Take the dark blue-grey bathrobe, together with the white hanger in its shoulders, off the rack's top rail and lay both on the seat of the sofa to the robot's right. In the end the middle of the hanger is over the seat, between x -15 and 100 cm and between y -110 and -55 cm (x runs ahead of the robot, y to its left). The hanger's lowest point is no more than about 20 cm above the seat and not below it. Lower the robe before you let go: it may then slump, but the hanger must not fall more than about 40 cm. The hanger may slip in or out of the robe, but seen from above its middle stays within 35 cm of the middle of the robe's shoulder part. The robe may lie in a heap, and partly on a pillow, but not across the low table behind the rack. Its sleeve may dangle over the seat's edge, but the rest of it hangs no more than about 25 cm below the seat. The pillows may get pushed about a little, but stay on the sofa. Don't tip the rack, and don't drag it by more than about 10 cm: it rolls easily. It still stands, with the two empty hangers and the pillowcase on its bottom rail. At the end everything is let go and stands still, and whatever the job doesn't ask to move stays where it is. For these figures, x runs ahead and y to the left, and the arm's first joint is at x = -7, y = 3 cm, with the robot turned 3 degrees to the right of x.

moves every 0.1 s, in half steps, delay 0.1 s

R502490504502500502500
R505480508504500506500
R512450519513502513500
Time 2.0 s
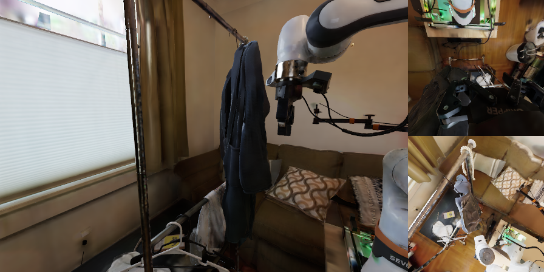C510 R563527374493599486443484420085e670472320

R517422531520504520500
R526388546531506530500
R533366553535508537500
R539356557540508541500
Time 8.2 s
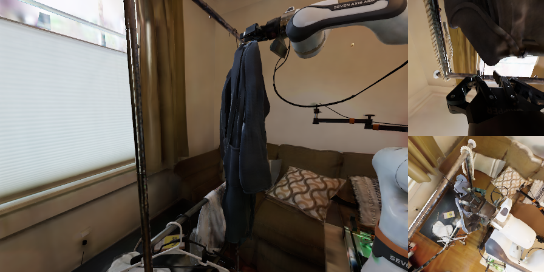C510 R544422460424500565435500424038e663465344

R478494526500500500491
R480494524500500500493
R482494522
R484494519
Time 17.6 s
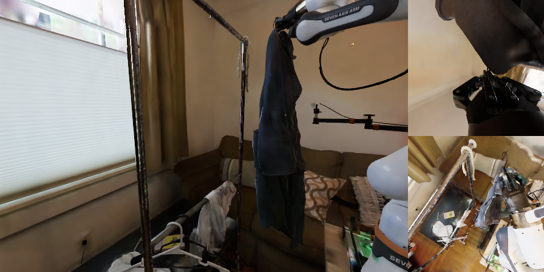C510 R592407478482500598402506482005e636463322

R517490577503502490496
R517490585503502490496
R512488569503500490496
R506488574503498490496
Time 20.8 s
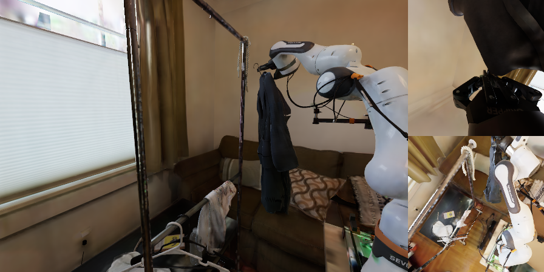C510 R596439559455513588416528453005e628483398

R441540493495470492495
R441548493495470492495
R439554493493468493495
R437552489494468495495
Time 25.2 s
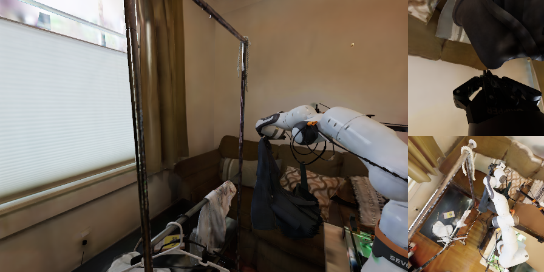C510 R621564589497553585400499497005e621527422

R496580498505552516496
R501582494507552515496
R509586489509554515496
R511560491507542515496
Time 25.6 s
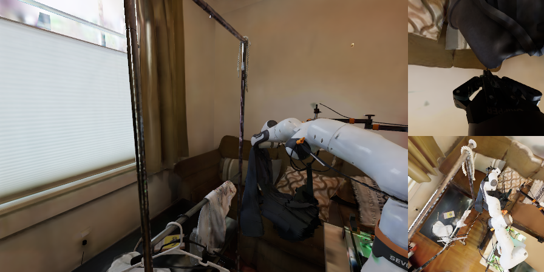C510 R620578588515551585402495521005e613537421

R523554492507538515495
R537542491507536515495
R550530494507536515495
R558524493505534514495
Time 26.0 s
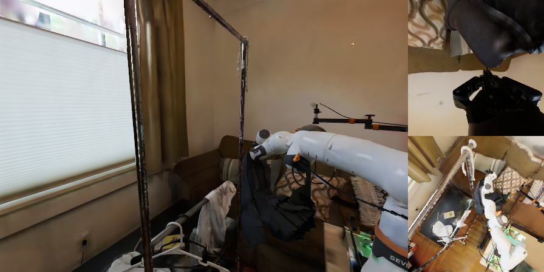C510 R619588587524547585406490533005e610547420

R560522493503530514495
R562516493501528512495
R562508493501526512495
R560500493501524510495
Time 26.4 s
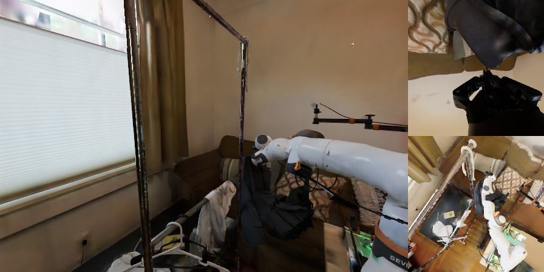C510 R621594586529545584408487538005e610552420

R560494493499524510495e500480502
R562494493499524510495e500476502
R566494492499524510495
R570494492499524512495
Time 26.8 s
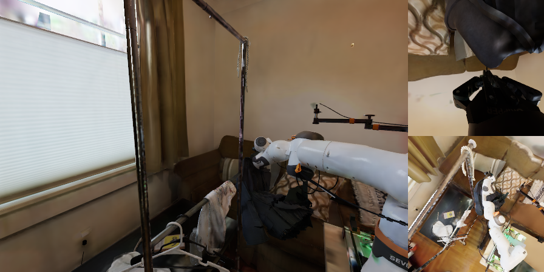C510 R621596586531544584410486540005e610553420

R570490492499522512495
R566488492497520510495
R564484495497520510495
R562482495497520508495
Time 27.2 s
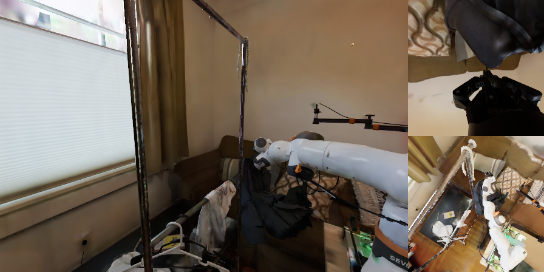C510 R622597586532544584410485542005e611553420

R562482495497518508495
R560482495497518508495
R556480495499518508495
R542482494499514506495
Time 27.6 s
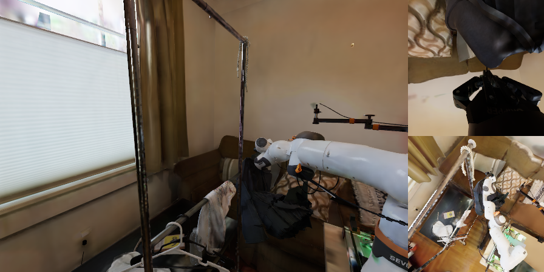C510 R625597586534545583412484545005e611553420

R522486496498508502495
R504490496
R494494499
R490496499
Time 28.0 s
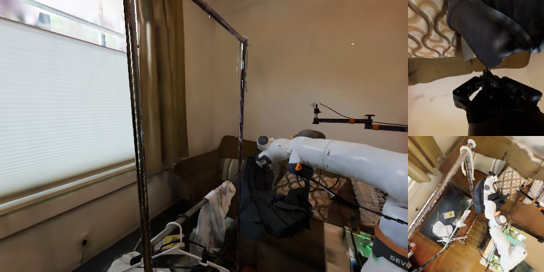C510 R631595585537546580415482550005e611551421

R490498499
R490498499
R492498501
R494498501
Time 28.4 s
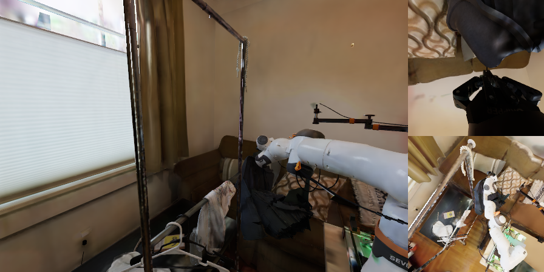C510 R630595585537546580415482550005e610551420

hold
hold
hold
hold
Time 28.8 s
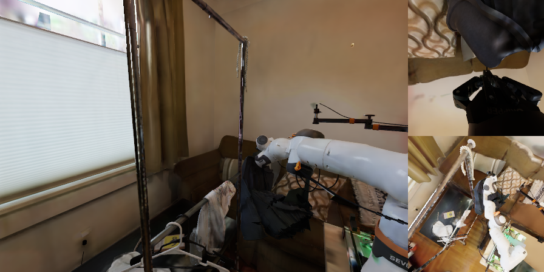C510 R629595585537546580415483549005e610551420

hold
hold
hold
hold
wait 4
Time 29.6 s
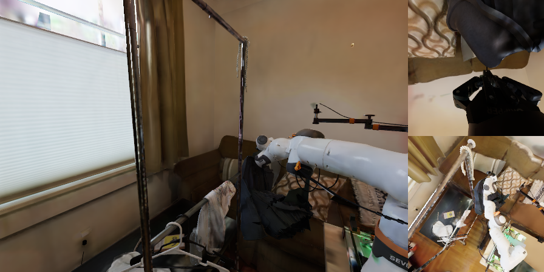C510 R629595585537546581415483549005e610551420

hold
hold
hold
hold
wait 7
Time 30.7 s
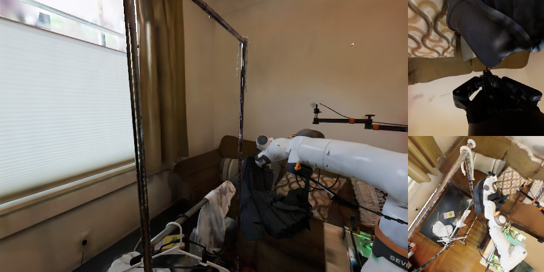C510 R629595585537546581415483549005e610551420

hold
hold
hold
hold
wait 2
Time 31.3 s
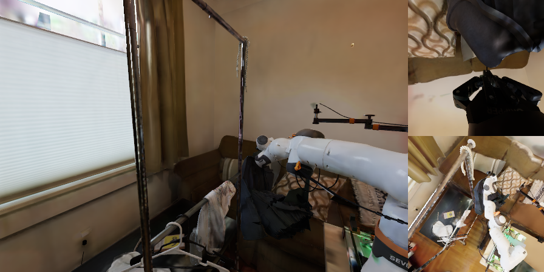C510 R629595585537546581415483549005e610551420

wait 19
R500500500500500500525
R500500500500500500525
R502502500500500500523
R508516495496502498515
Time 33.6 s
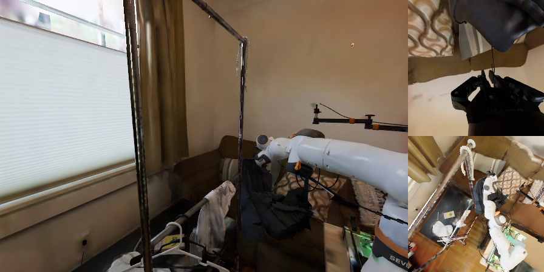C510 R628592586536545582414481548019e610550420

R507526493494502499507
R505530492494502499500
R503528492494502499500
R501522494
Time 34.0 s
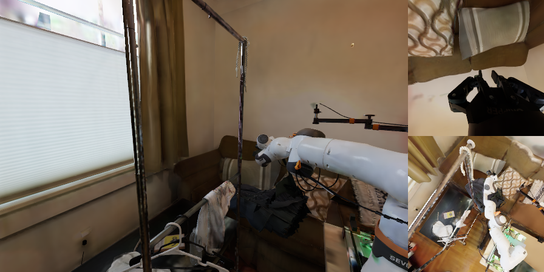C510 R629593586536545582415481548030e611550421

R502514496
R498504498
hold
R496496500
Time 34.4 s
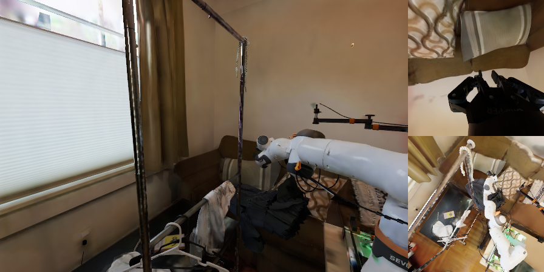C510 R630595585537546581415482549030e611551420

R495492490500498498514
R494486480500496498514
R488470455500492500540
R484452431502488502538
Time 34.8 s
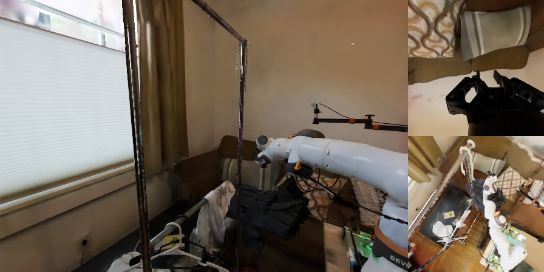C510 R629595585536546581414483547043e609549420

R488424407500482502540
R492404386498478502534
R498402382494478502526
R498408382492478503518
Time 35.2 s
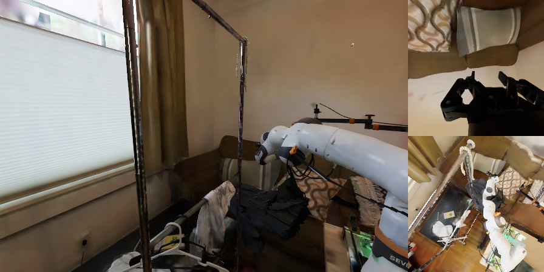C510 R627584578527543586409482538071e602534417

R493432396492482503509
R495452414494484502500
R496478434496490502500
R502496452496494502500
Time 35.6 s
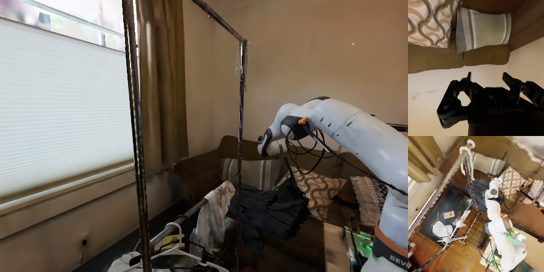C510 R626572568519545587406483530085e604512412

R505504465
R506506475
R508504479
R509500483
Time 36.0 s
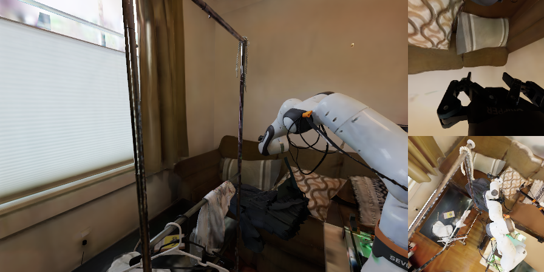C510 R626572565517547587406483528085e605507410

R509500485
R507498489
R503496494
R502496498
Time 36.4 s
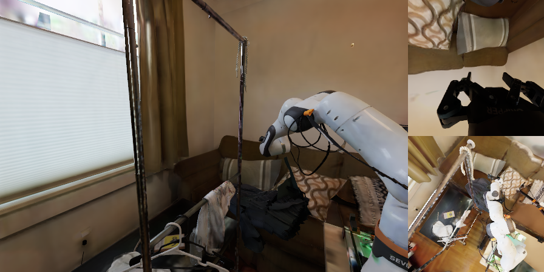C510 R627572563517547587406483528085e606505410

hold
hold
hold
R500504502
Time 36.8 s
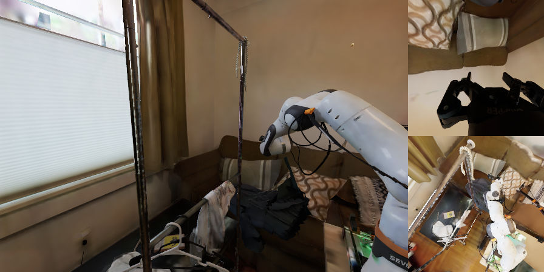C510 R627572563517547587406482528085e606505409

R500504502
R500502504
hold
hold
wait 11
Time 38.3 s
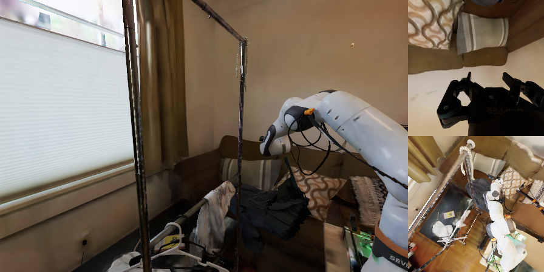C510 R627572563517547587406482528085e606505410

done
